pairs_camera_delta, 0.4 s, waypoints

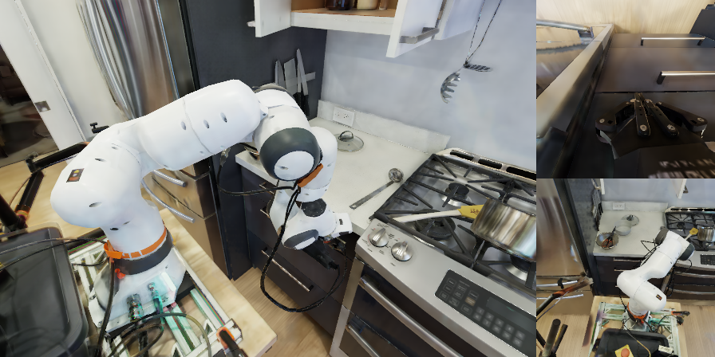R 248 256 1009, 36 52 78, -69 -41 59, 0. Camera 632, -2 -81 -58

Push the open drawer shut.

position x=-41 y=-6 z=-49 rotation rx=-2.8 ry=-1.6 rz=+2.4 grip=+40
